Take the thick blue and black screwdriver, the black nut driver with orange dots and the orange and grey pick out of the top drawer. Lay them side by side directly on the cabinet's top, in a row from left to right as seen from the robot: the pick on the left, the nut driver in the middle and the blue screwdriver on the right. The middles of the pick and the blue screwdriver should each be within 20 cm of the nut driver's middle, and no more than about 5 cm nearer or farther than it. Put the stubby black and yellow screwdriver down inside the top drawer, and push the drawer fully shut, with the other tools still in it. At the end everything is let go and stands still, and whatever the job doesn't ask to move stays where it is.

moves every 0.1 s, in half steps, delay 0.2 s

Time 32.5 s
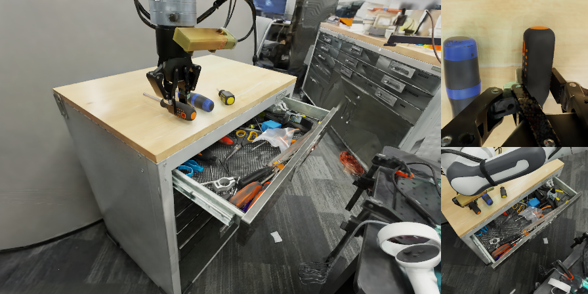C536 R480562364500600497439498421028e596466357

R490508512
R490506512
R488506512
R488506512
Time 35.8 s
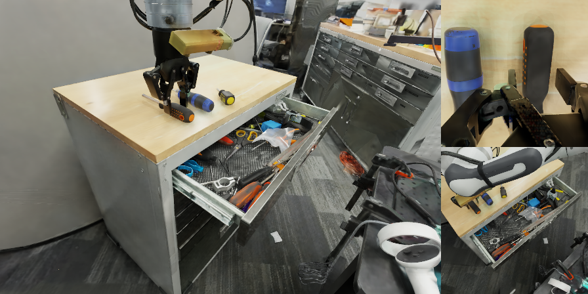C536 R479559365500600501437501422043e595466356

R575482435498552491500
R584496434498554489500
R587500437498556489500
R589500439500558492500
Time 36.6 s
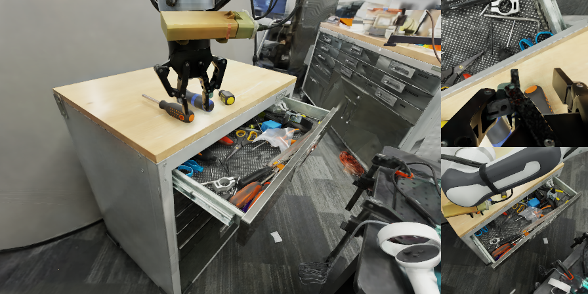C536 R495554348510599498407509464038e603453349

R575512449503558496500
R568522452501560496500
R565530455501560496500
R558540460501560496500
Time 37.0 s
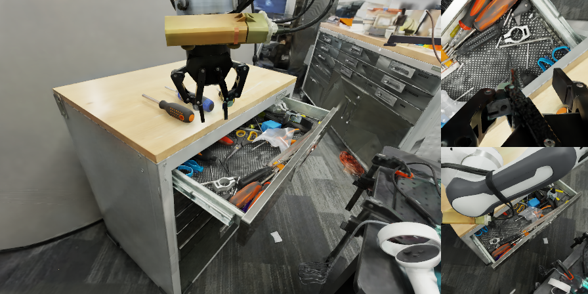C536 R504555341514599496401514492038e607447345

R553548465501560496500
R547558468501558494500
R540566471501558494500
R533572474499558496500
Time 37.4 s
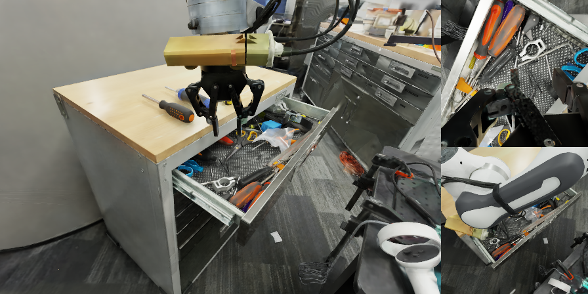C536 R511561336517598493404518520038e609445343

R527572475498554498500
R520562479496544497500
R516556481496538499500
R512548480496534499500
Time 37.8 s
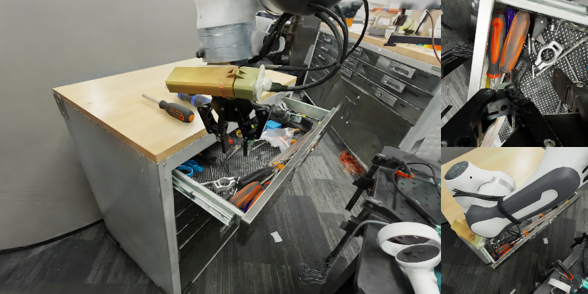C536 R515570333518598491413520544038e608445342

R510542481496530499500
R508538481496526499500
R505534483496522501500
R505526485495516503500
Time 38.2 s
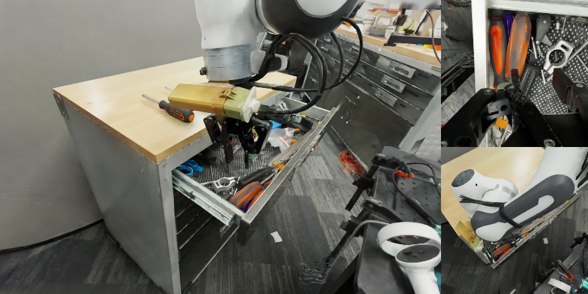C536 R516575332519598489420522556038e606447343

R505524485495516503500
R507524485496516501500
R507528485496518501500
R505526485496516501500
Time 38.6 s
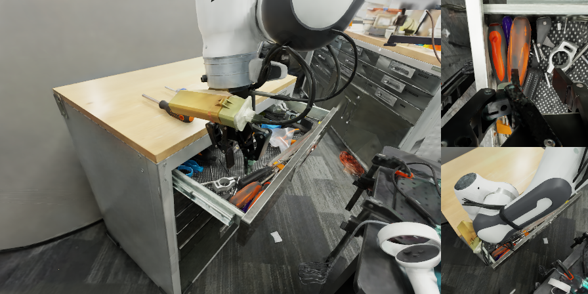C536 R517577332518598488423522561038e605447343

R505522487493512503500
R503516486493508503500
R502512488495506503500e500498492
R502510488495506503500e500498492
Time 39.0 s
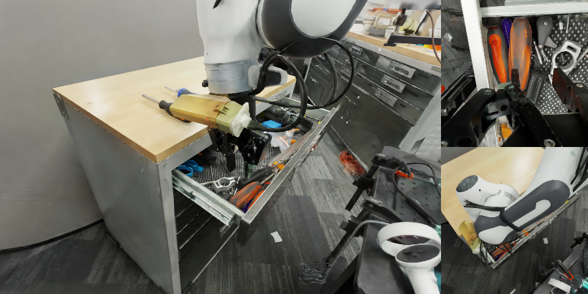C536 R517579331519597487426522564038e605448343

R502510488495506503500
R503506493
R505504497
R504500501
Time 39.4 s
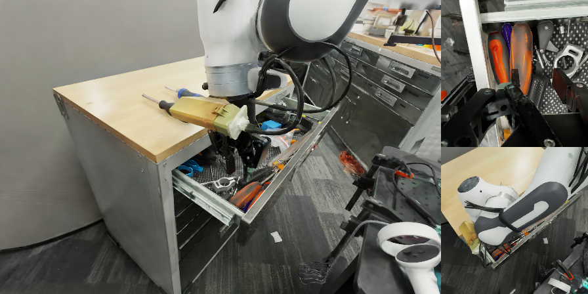C536 R517581330517597485428523565038e604448343

R504498501
R502496500
R502494502
R502496502
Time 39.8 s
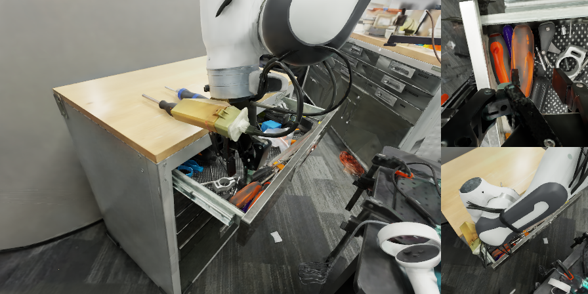C536 R517581330517597485429523566038e604448343

R502496502
hold
hold
hold
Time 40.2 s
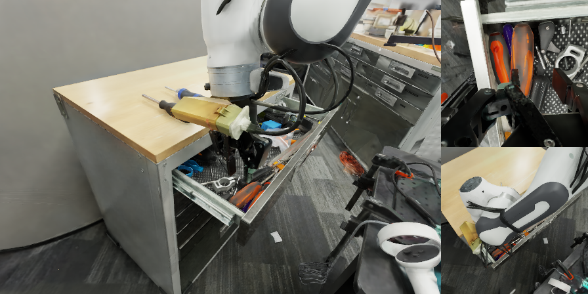C536 R518581330517597485428522565038e605448342

hold
R505520495
R510534492
R508536491
R506540491
R501542492
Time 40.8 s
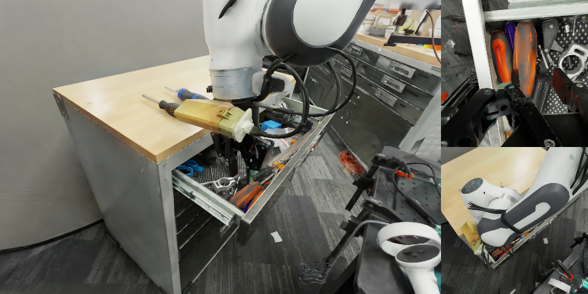C536 R519583329517597485428523565038e605448342

R498542491
R495534493
R495532495
R492530499
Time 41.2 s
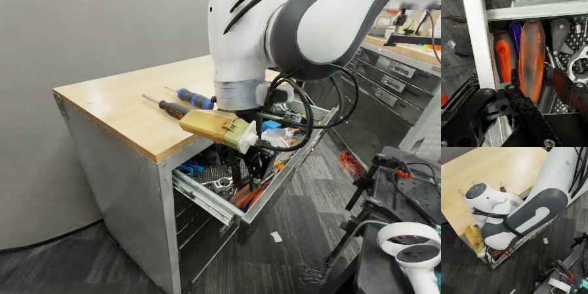C536 R521587328517597484428523565038e604449343

R492530499
R492532499
R492532499
R492528500
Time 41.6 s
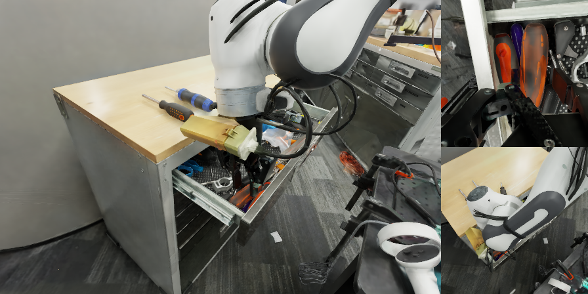C536 R521589328517597483428524565038e603450343

R492524500
R491520502
R491516502
R489514502
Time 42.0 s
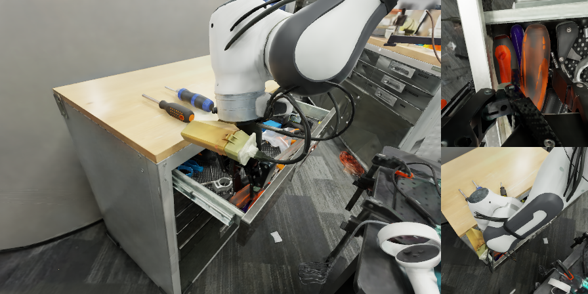C536 R521591328517597483428524565038e602451343

R490514500
R492514500
R492510499
R492506499
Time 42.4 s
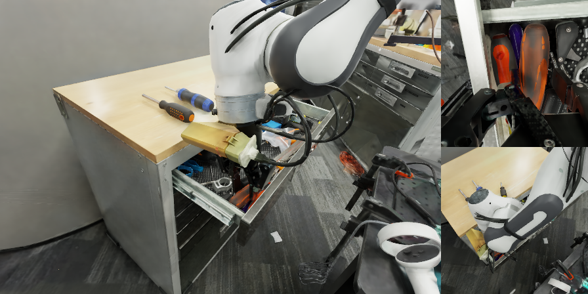C536 R521592328517597485427523564038e601451344

R494504499
R496502497
hold
hold
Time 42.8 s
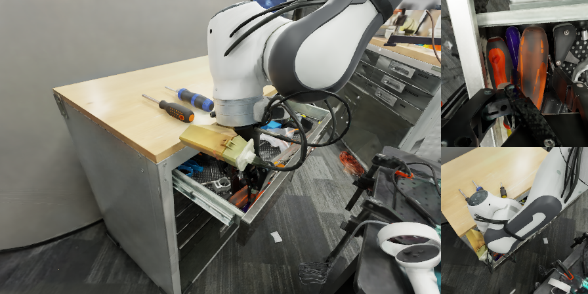C536 R520593328517597485428523565038e601452344

R500496500
hold
hold
hold
hold
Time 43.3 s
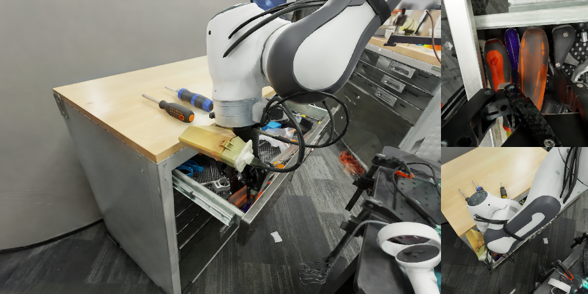C536 R520593328517597485428523565038e600452344

hold
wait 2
R502498500500498500462
R502498500500498500462
R502498502500500500465
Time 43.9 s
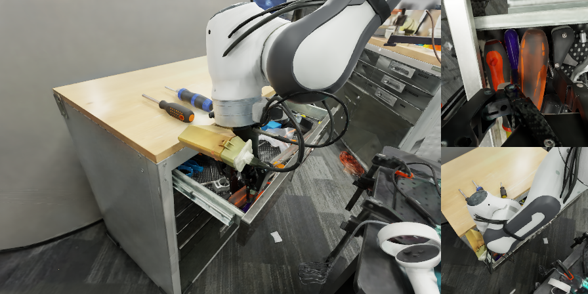C536 R520593328517597485428523565035e600452344

R503498505500500500472
R503498505500500500472
R503498505500500500472
R503498505
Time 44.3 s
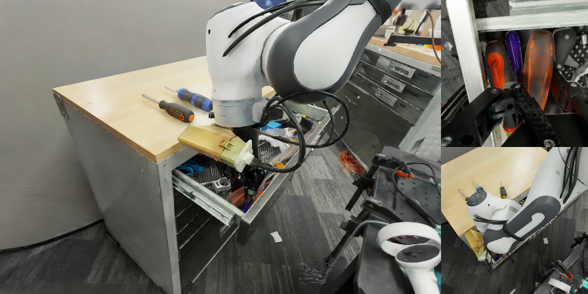C536 R520593327517597485428523565029e600452344

R504498503
hold
hold
R504490501495500503490
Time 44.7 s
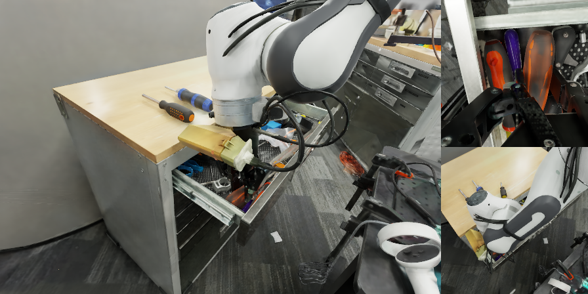C536 R520593328517597485428523565028e600452344

R506480501490500508490
R506466501483498515490
R508456500478498520490
R507450497473500523490
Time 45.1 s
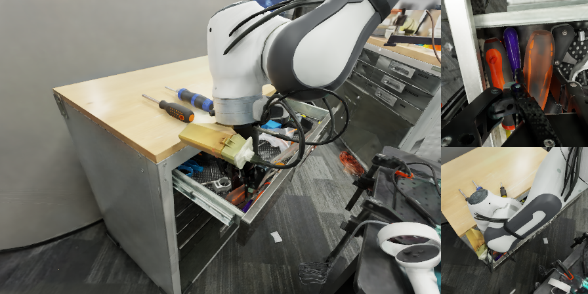C536 R520591328515597482427523565028e602451346

R507446493471500525490
R497454485474500519490
R488464477477502514490
R479474472478502506490
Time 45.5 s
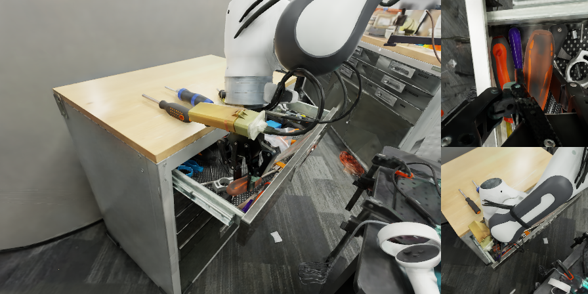C536 R520585329505595469425524562028e608448349

R473478469476502499490
R476482475473502491490
R475482483468502486490
R473484491463502481490
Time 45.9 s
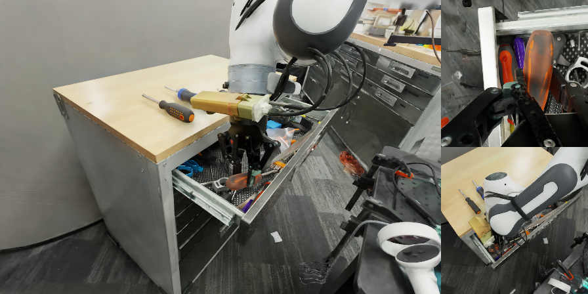C536 R519581327505592462426529561028e610448352

R471486492461504480490
R474486489465506481490
R477488481472508487490
R482482476483506491490
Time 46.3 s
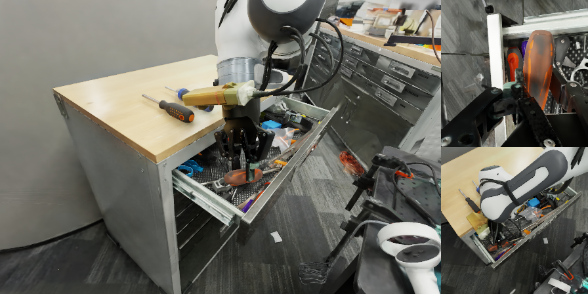C536 R518579327513586450431544557028e608452356

R487474471495506495490
R491452472510502500490e509462455
R493432472524498504490
R497420481535490509490
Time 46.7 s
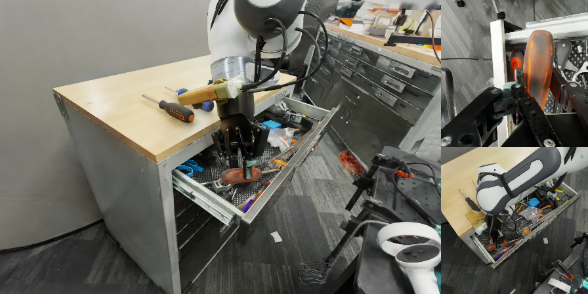C536 R517577326515583447433548556028e607453356

R502414490545482511490
R506420503548476513490
R506428511548474513490
R508438514544476512490
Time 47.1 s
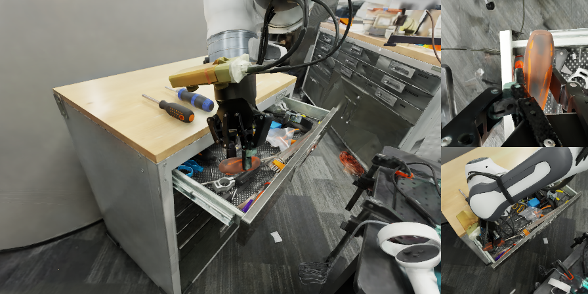C536 R515566324514592463425534557028e610446348

R507444516539478511490
R506464511527486507490
R505480507515494505490
R503494505508498501490
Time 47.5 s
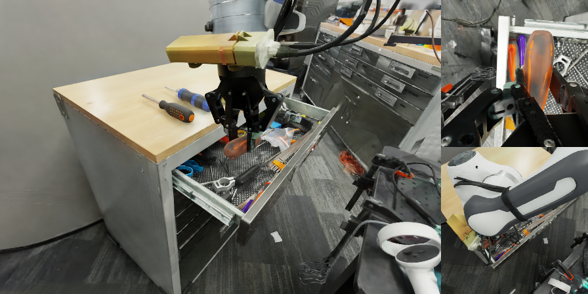C536 R515557326512598484416519552028e615439339

hold
hold
hold
R497500495
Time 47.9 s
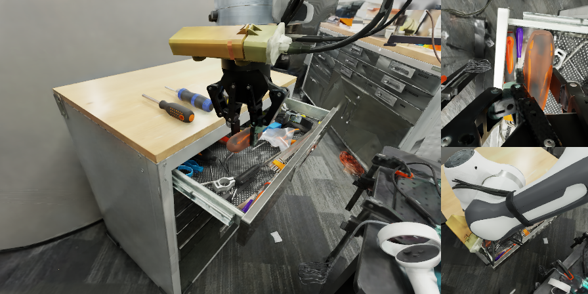C536 R516556327512598487416517551028e617438337

R497500495
R496498497
hold
hold
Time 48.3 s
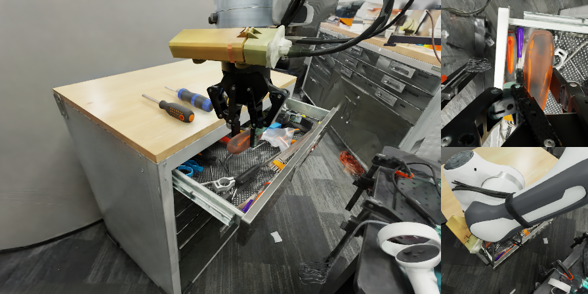C536 R516556326512598487416517551028e616438336

hold
hold
hold
hold
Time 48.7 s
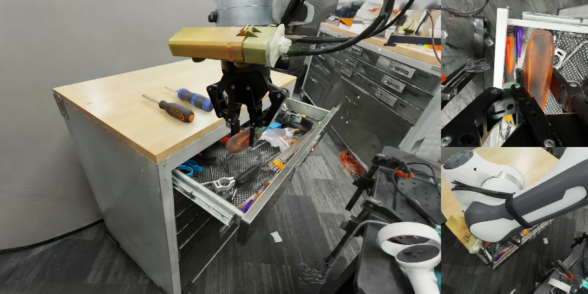C536 R516556326511599487416516551028e617438336

hold
R489498504504490501490
R480494510510480502490
R464488516514466503490
R452486517516458501490
R445486520516450499490
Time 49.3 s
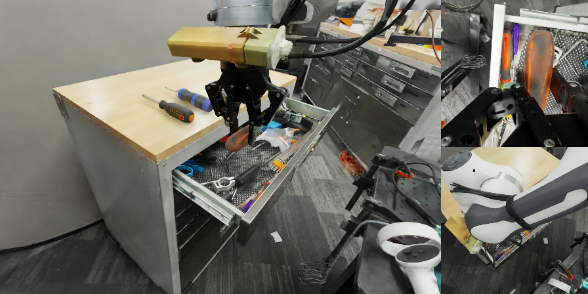C536 R514555328510599494412512547028e616438336

R443490524517448497490
R440496525513446496490
R438498527511446496490
R438502529507444495490
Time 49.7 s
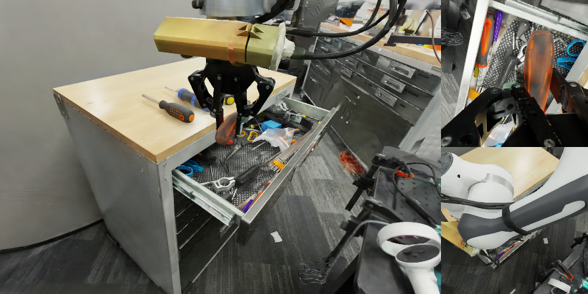C536 R507552331507599508404505526028e613440336

R438506529503442494490
R438510529499442496490
R436514529497442495490
R436514529495442495490
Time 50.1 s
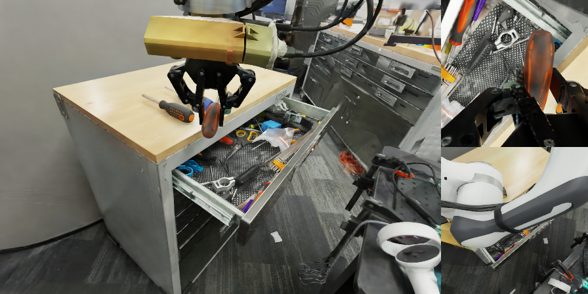C536 R499551335503599514400503500028e609443337

R434516528494442497490
R434516528494442497490
R432516526493440497490
R432516526492440499490
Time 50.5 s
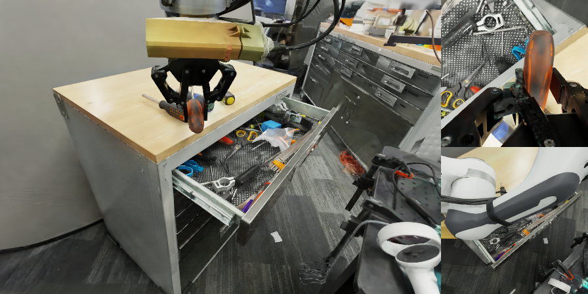C536 R491552339500599515404504473028e604447341

R430516525492440499490e458552529
R430516525492442499490e458556529
R428516527492442500490
R428520527492442500490
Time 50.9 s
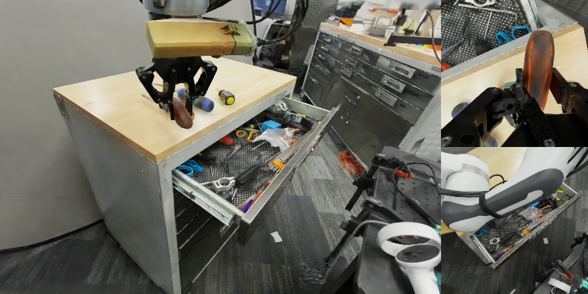C536 R483553343496599513415503448028e600452344

R430524525492444500490
R446522516492458500490
R459530511494470499490
R470534507494478499490
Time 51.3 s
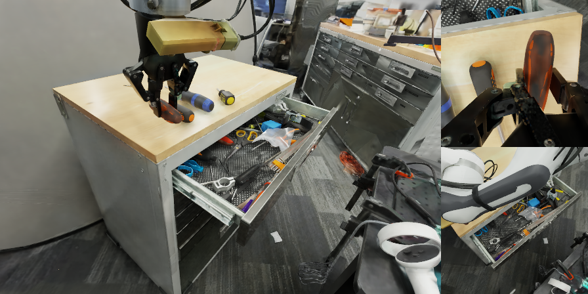C536 R475554347492599510430502428028e596458346

R475536505494482499490
R477534504496484499490
R479526504496488499490
R481524503496490499490
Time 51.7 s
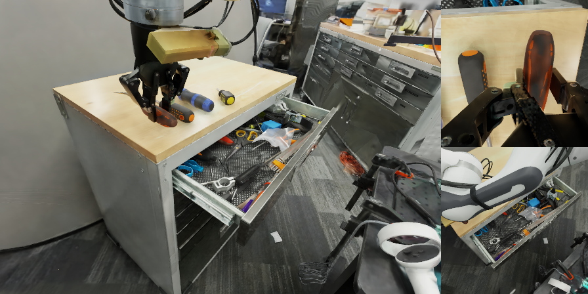C536 R473558347492599508436501423028e594462348

R483524503496492499490
R485526503496494501490
R487528504496494501490
R489524504498494500490
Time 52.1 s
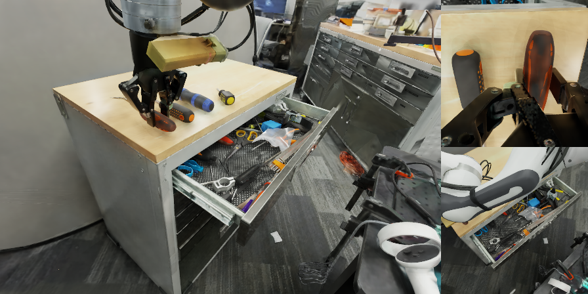C536 R472560347492599508437501422028e593463348

R491520506
R491514506
R491510506
R489508506
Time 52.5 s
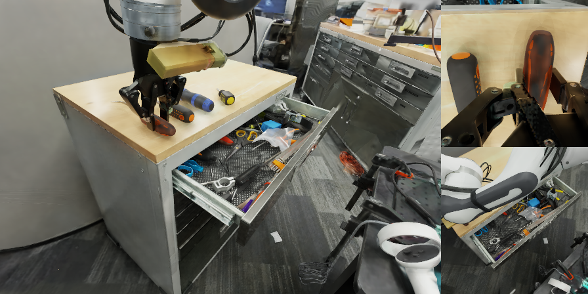C536 R472562347492599508438501422028e592465349

R489508506
R491508504
R493508503
R496504499
R500504498
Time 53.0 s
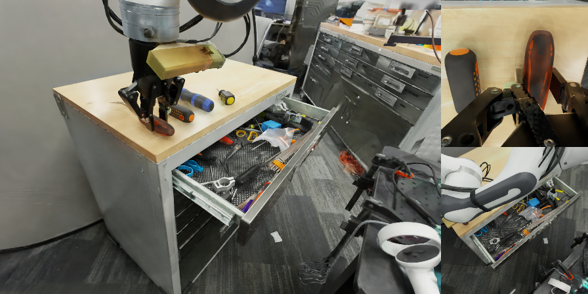C536 R471563348492599507439501421028e591466349

R503504496
R505504497
R505504497
R505504497
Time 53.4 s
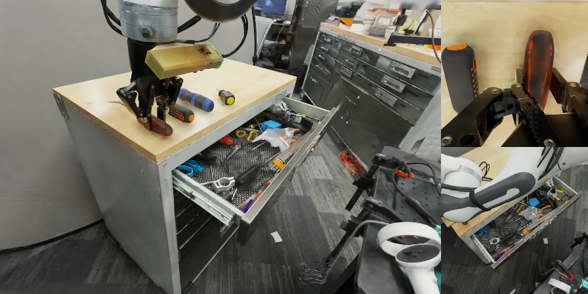C536 R470563348492599507439500420028e591466349

R505504497
R505504497
R505504497
R505504497
R504504499
R504504499
R504504499498500500517
R504504499498500500517
R504504499498500500517
R502498502500500502510
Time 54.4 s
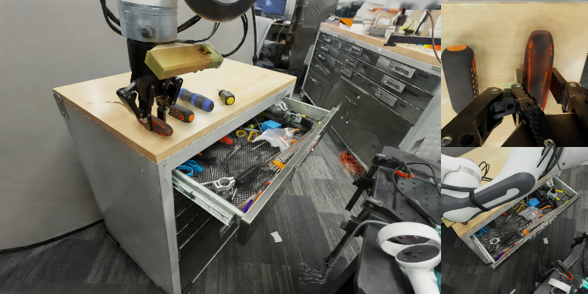C536 R470564348492599507439501420035e591467349

R499488504
R497484506
R497484506
R499486506
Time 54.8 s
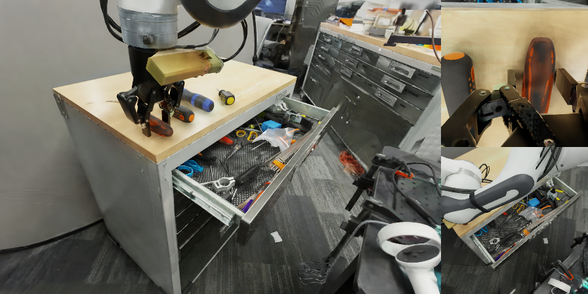C536 R471565347493600506440501420045e591467349

R499488504
R502494502
hold
R504502499
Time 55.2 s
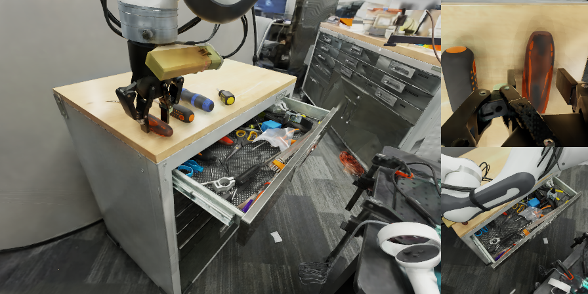C536 R470563348492599506439500421045e591467350

R504474501
R502444500
R519432520498508498509
R542432538497514495509
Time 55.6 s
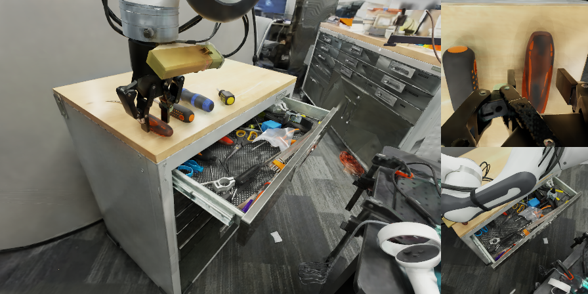C536 R470561348490599507440500420045e592465350

R554444547495518493507
R566466557495522493500
R574484559493524493500
R580494560493528493500
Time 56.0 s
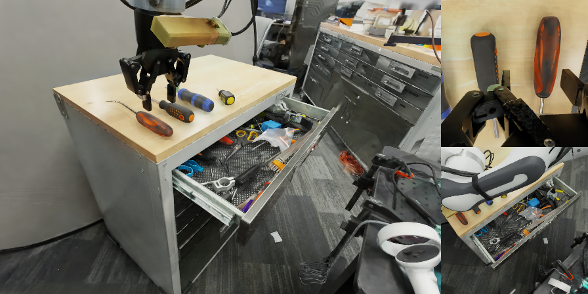C536 R474552355491599507434499424054e597459351

R560498540495522493500
R556496539495524495500
R554494539494524497500
R560492548494528497500e537464497
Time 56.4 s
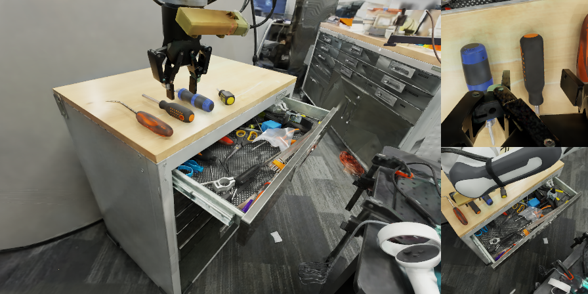C536 R484552365495600506427500431054e603455353

R546492537496522499500e530470493
R549492542496524499500
R552492547496526499500
R561492556496528497500
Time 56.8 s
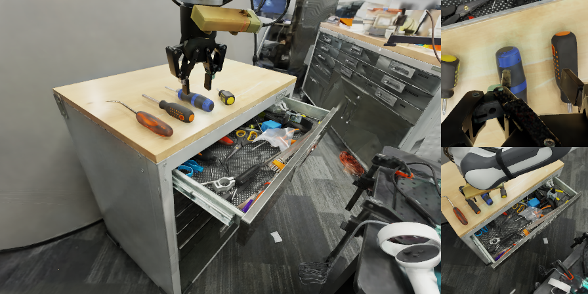C536 R492551372497600504421500439054e608451354

R545492543496522499500
R543492541496522499500
R538494536496522499500
R536494535496522499500
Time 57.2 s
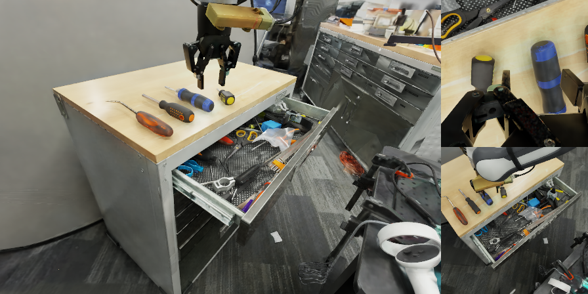C536 R500551381499600502415500447054e612448355

R531494532498520500500
R525494527498518500500
R514494513498514502500
R509494508498512502500
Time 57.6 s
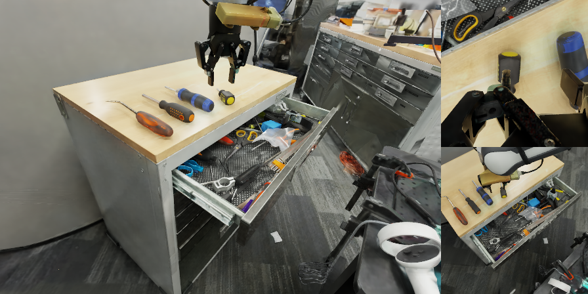C536 R506551387500600501411501454054e615446355

R507496507498510502500
R506496509498510500500
R508496512498512500500
R506496511498512502500
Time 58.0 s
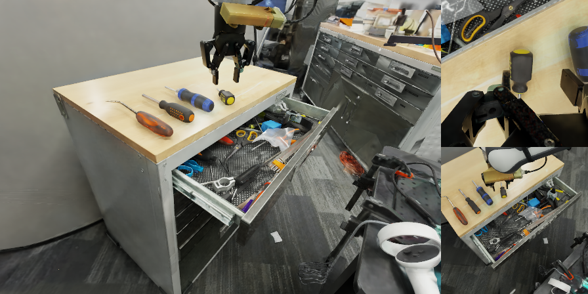C536 R509551389500600501410501456054e617445355

R506496509498512502500
R505496507498510502500
R500496502498508502500
R496494499498506502500
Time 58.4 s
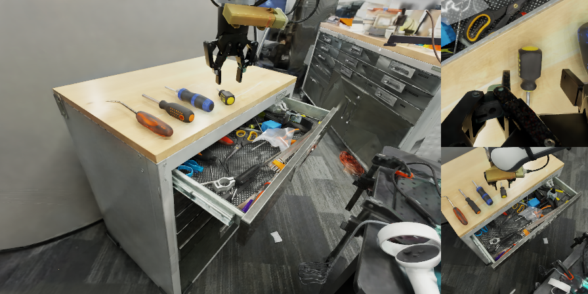C536 R511552391501600501409501459054e617445356

R493494497
R493494497
R493494497
R493494497
R492494499
